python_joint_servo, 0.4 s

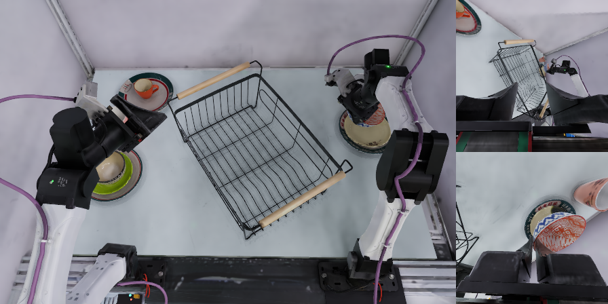R joints -4 113 100 -59 -8 -50, 432 -343 125, 33 11 -94, 70 -69 17, 5. L joints -5 49 63 -33 20 -47, 264 204 343, 86 -42 -28, -5 -62 78, 65. Camera -176 13 958, 51 3 -86, 2 -100 -2
right.servo_j([-0.077, 1.975, 1.750, -1.024, -0.135, -0.878])
right.gripper.move(0.005)
left.servo_j([-0.086, 0.847, 1.094, -0.571, 0.348, -0.821])
left.gripper.move(0.065)

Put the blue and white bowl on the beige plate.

right.servo_j([-0.086, 2.048, 1.770, -1.040, 0.059, -0.947])
right.gripper.move(0.000)
left.servo_j([-0.076, 0.893, 1.066, -0.655, 0.309, -0.797])
left.gripper.move(0.066)
